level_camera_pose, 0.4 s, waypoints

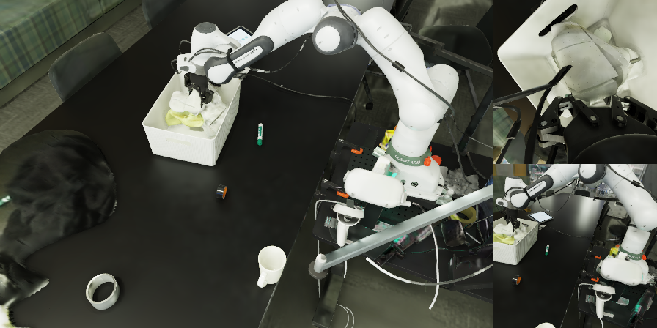R -199 974 1210, -19 98 10, 72 20 -66, 64. Camera 1126, 0 75 67, 100 0 0
R450743553481598510572520434064

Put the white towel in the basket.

R451744552482598509572520434088
